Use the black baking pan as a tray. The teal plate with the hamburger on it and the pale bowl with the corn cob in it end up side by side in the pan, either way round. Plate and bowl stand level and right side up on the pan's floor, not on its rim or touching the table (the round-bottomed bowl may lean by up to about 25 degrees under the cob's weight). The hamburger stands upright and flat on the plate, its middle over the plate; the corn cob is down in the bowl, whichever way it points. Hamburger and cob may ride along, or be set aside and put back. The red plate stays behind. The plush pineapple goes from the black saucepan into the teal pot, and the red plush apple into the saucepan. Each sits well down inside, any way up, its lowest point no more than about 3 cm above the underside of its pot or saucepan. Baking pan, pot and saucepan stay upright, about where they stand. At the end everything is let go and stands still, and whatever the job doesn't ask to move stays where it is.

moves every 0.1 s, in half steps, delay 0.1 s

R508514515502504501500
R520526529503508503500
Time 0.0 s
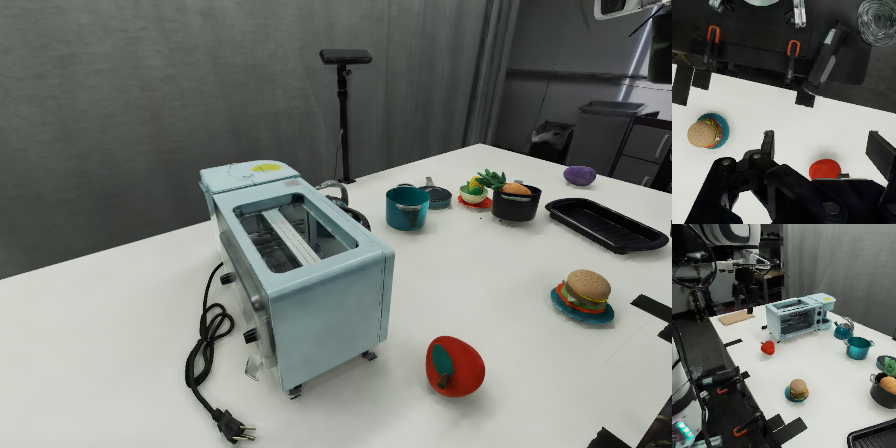C530 R577539311521596484430504429083e658435258

R531542547505514504500
R538552560506516505500
R544556567508516506500
R544556567511516505500
R544556567511514505500
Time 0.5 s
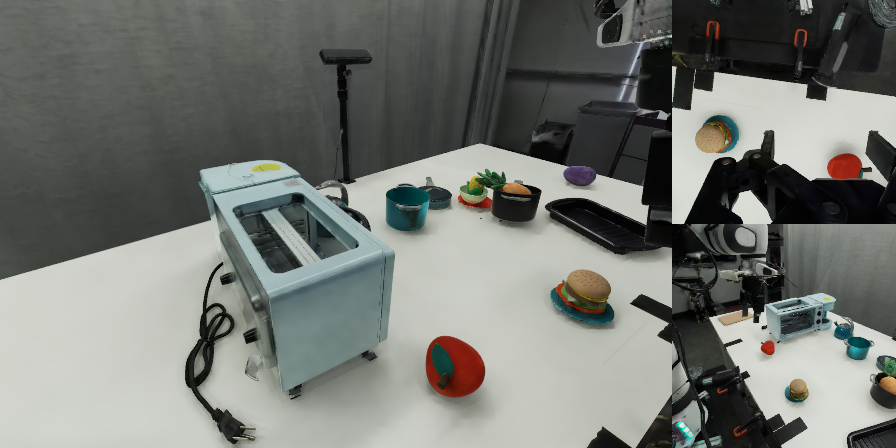C530 R583547320517597485423504437083e657435259

R545556565509514504500
R544556567508514506500
R544556567508516506500
R544556567508514506500
R544556567509514504500
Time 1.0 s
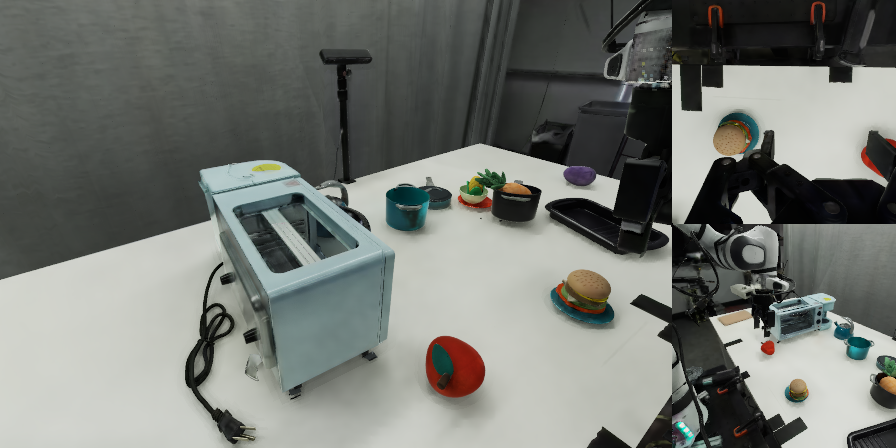C530 R590557330512599488416503445083e655435262

R544556567509514504500
R542558566509514504500
R544558567509514504500
R544558567509514504500
R543558569508514506500
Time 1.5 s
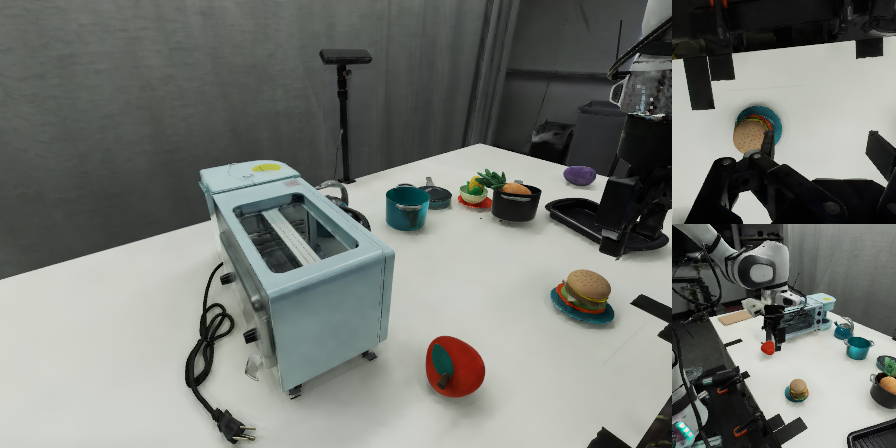C530 R598567342507599492411503455083e651434268

R543558569508514506500
R543558569507514503500
R542558566507514503500
R530542549505508503500
R528538544505506503500
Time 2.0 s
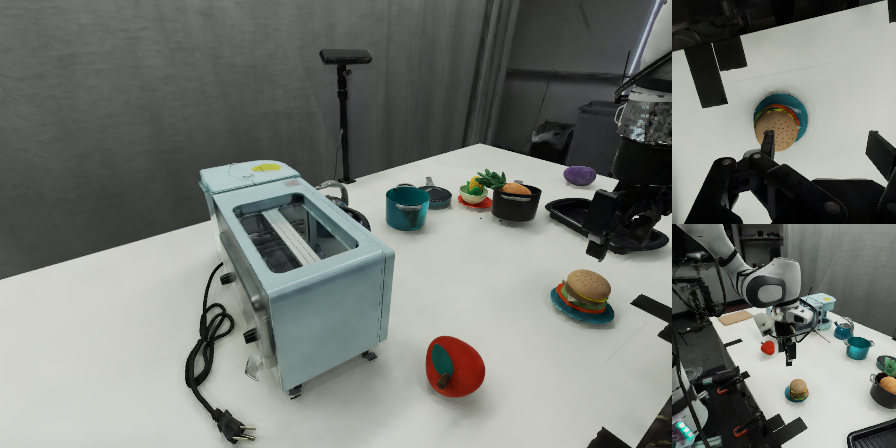C530 R606578353503600496406501466083e647435278

R523532541505506503500
R522528543505506503500
R521524541504504502500
R518522537504502502500
R513516533504502502500
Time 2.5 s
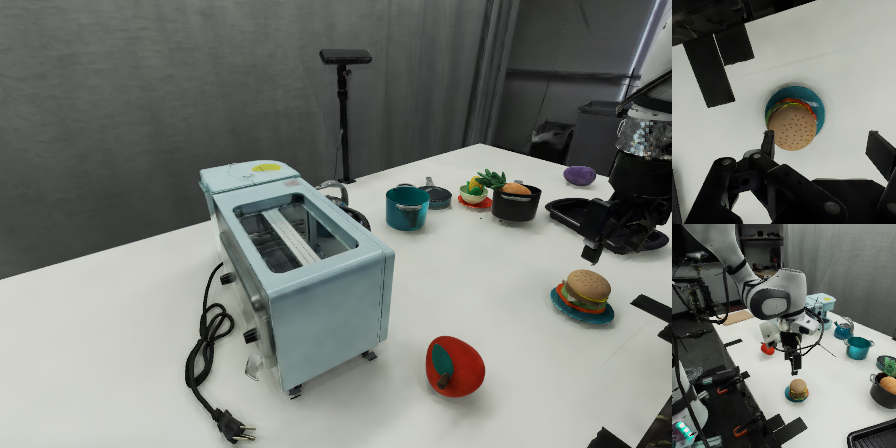C530 R610583358501600498404500471083e644435285

R512514532
R511512529504502502500
R511512529
R511512529
R508510526
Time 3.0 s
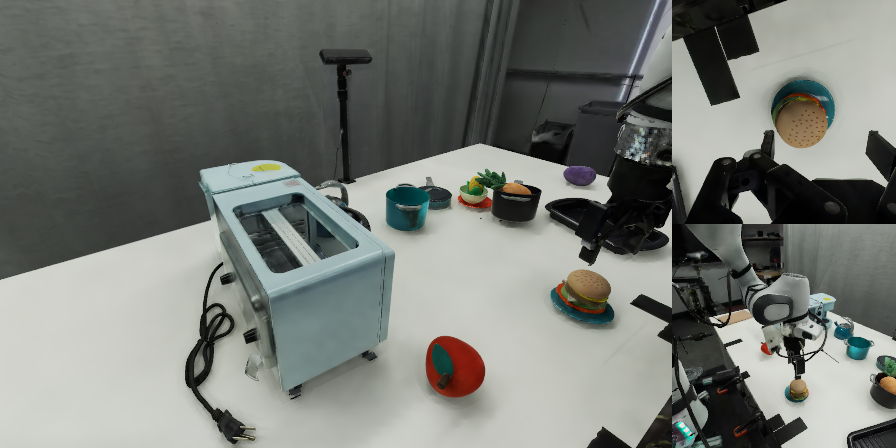C530 R611586361501600499404500473083e643436288

R505506522
R502502519
R501500516
R501500516
R501500512
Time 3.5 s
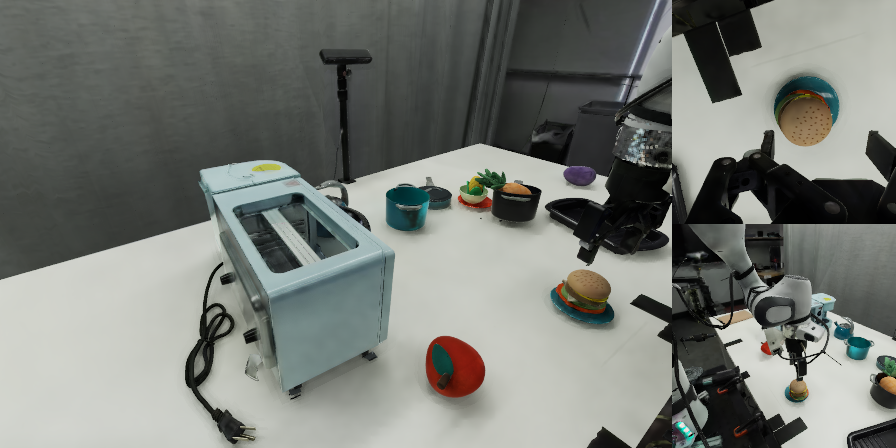C530 R612587362500600499404500473083e643437290

R501500507
hold
hold
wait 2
R497524507502502501500
R495548515
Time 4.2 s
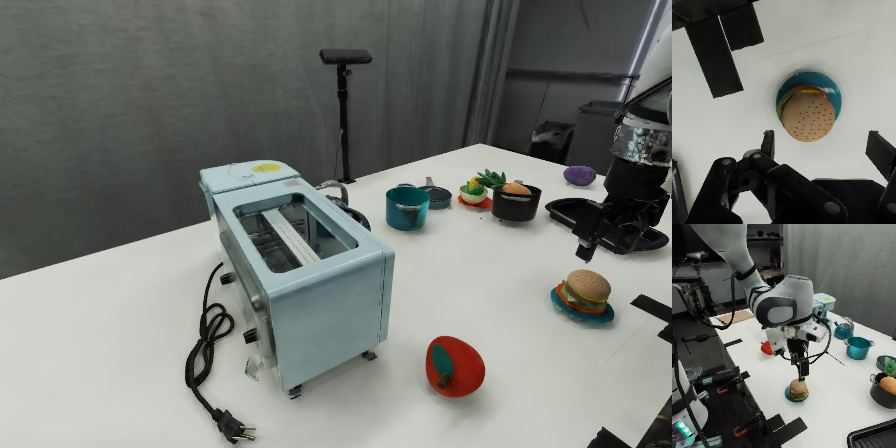C530 R612587364500600500404500472083e642437292

R496570514
R497584512
R497590507
R497590507499502502500
R496580505
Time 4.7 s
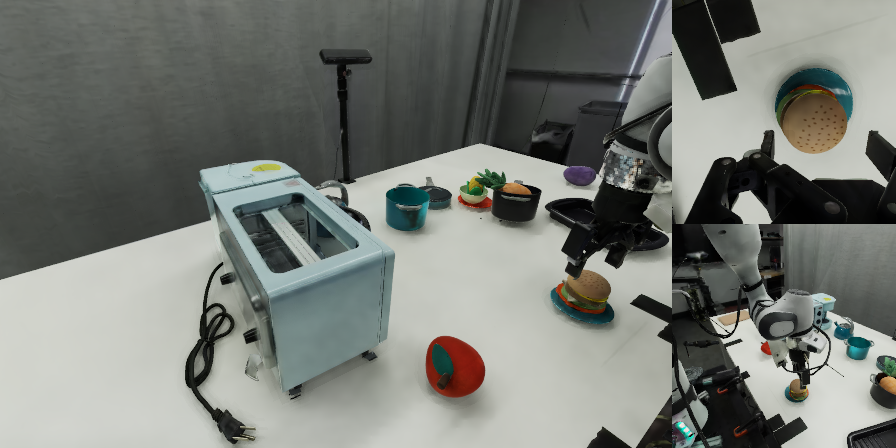C530 R612598365500600501404500473083e637441302

R494570504
R494540495
R494512489498500499500
R494496489
R493490492
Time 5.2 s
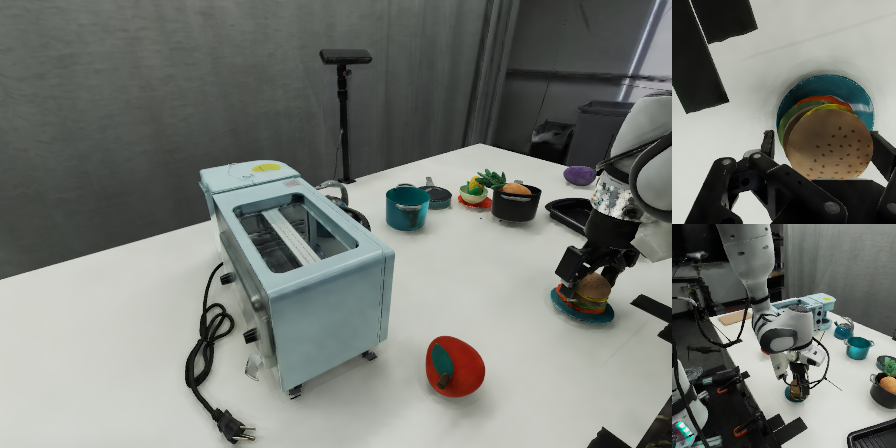C530 R613609365500600500404500473083e633447312

R493490492498500499460
R493490492498500499460
R493490492498500499460
R493490490498500499460
R496492489498500499460
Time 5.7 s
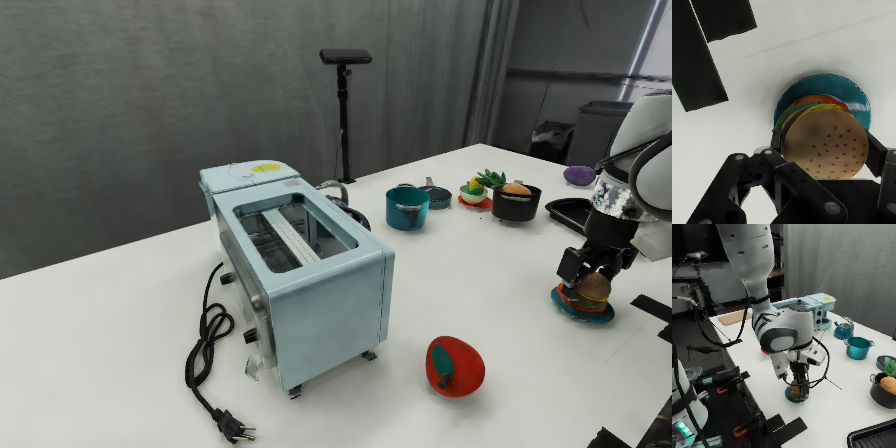C530 R612608365500600501404500473070e633447311

R497492492498502499460
R500492496500502500460
R502492496
R502494496
R502496496
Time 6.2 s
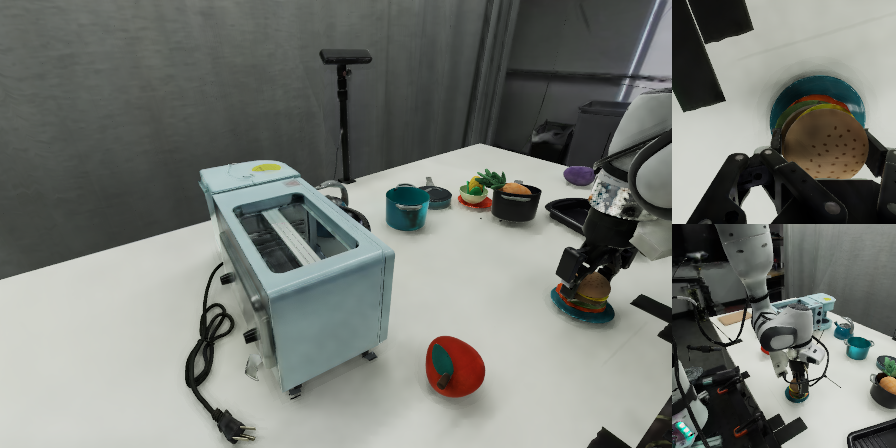C530 R612607365500600500404500473070e633446310

R503498495
R504482491498500499490
R506464487
R503450493
R500444500
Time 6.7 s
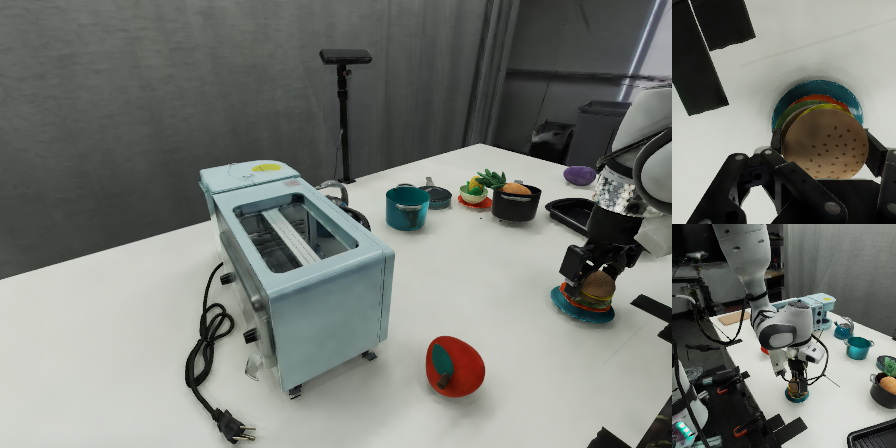C530 R613605364501600499404500474070e634445308

R498446504
R499450506
R500468504
R503482503
R504496502
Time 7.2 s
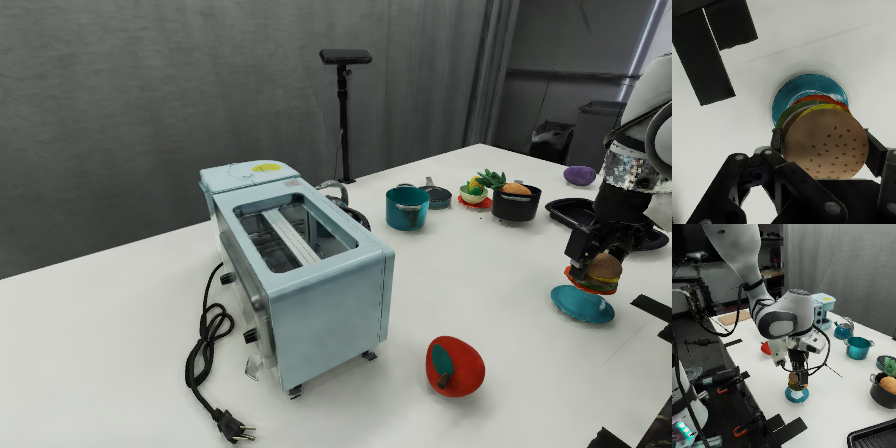C530 R612596364500600499403500474070e638440300

R504502502
R503504503
R503504503
R502502505
R500502504
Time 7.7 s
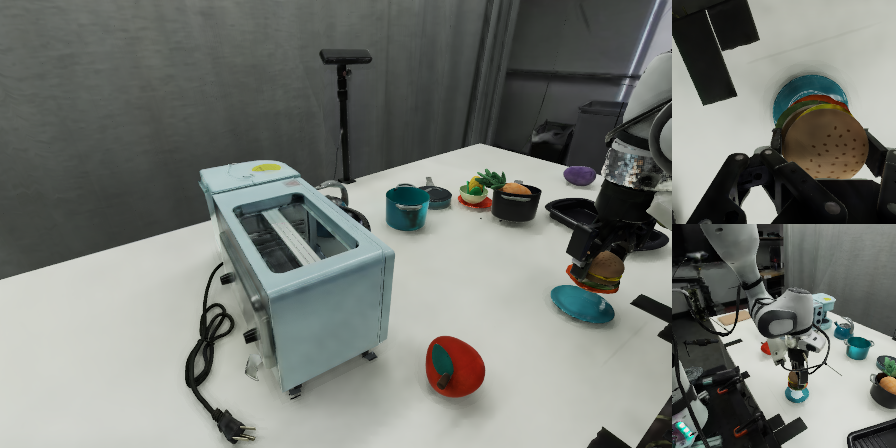C530 R612596364500600499404500474070e638440299

R500502504
R500502504
R500502504
R500502504
R498502504
R510504520
R520506538
R533508557
R542510570
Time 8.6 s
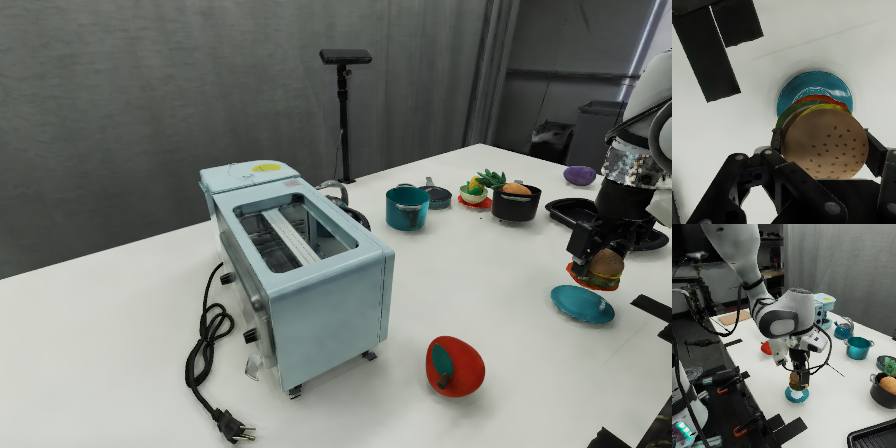C530 R614595366501600500403501474070e638440300

R546512576
R548512577
R545514578
R544518580495496502490
R543526584494498504490
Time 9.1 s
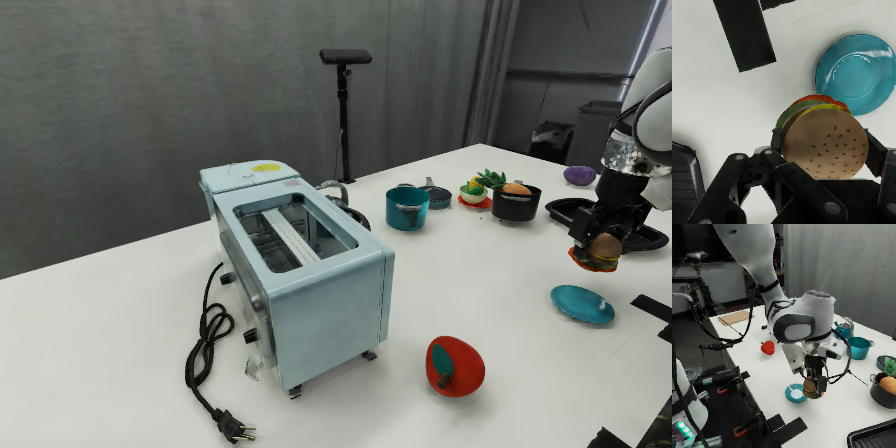C530 R624596381502600501403502474070e639443308

R540534585493498506490
R524532562496498505490
R515542553497498505490
R506546545500498504490
R502544543504498506490
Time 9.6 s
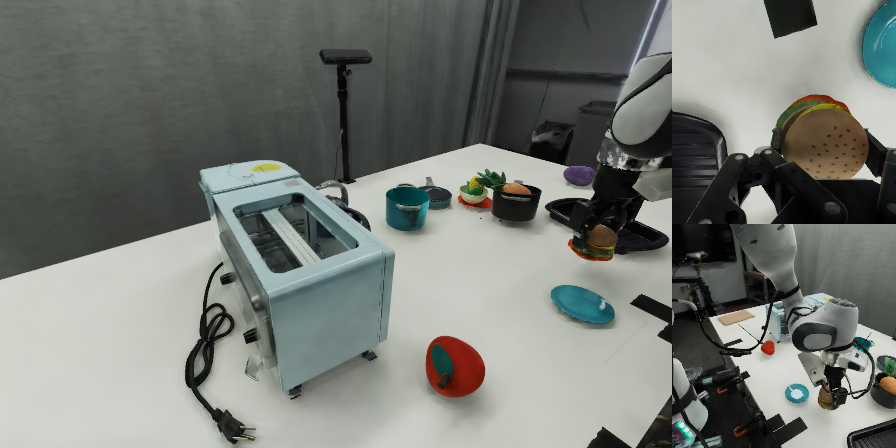C530 R631600391502600500403502474070e640448316

R499536535504498506490
R495536524504498506490
R490536517502498505490
R487534514502498505490
R485532513502498505490
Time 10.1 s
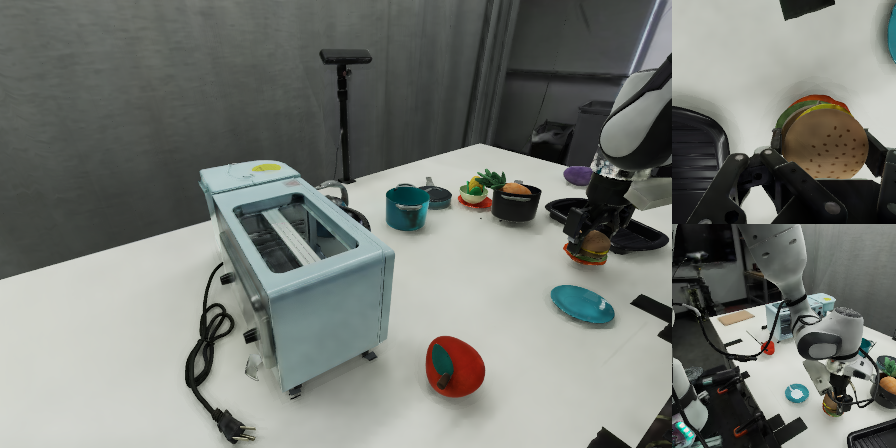C530 R632605395502600500403502474070e639452321

R486526511502498505490
R488512501
R491500491498500504490
R493496492
R493496492
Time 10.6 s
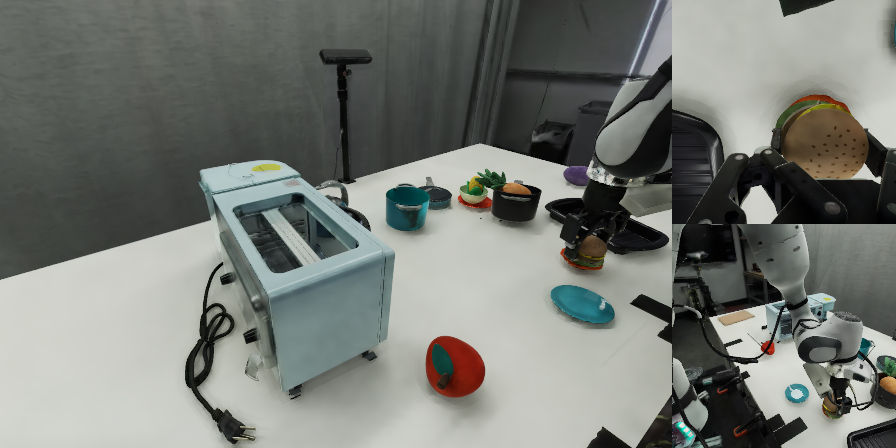C530 R632608395502600500404502474070e638454323

R493496492
R493496492
R493496492
R493496492
R493496492
R493496492
R495496496
R497496497
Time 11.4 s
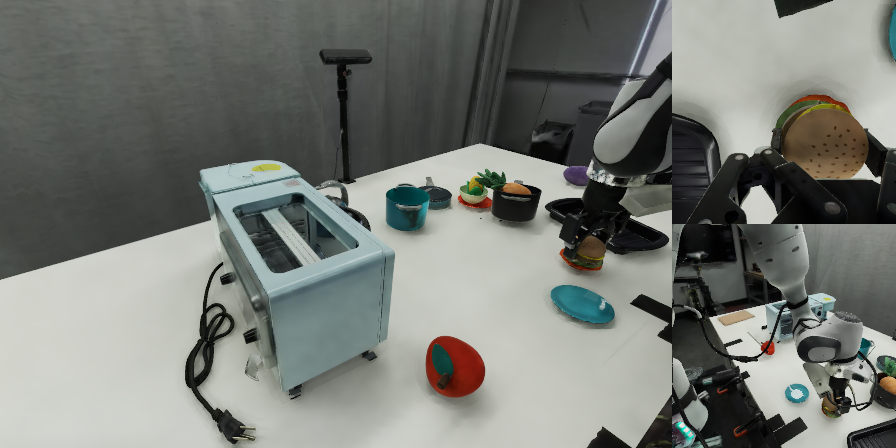C530 R631608394501600500403501474070e638454323

R501496498
hold
hold
hold
hold
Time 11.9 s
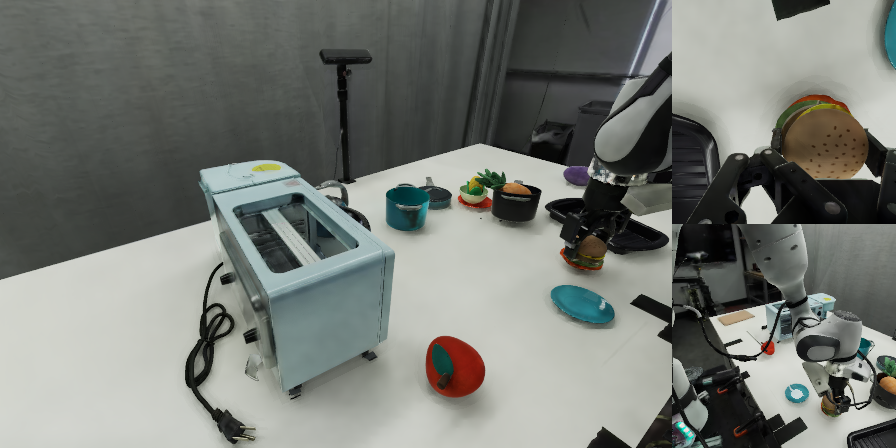C530 R631608394500600500404500474070e638453323

hold
R502502501500500500514
R502502501500500500514
R502502501500500500514
R502502501500500500508
hold
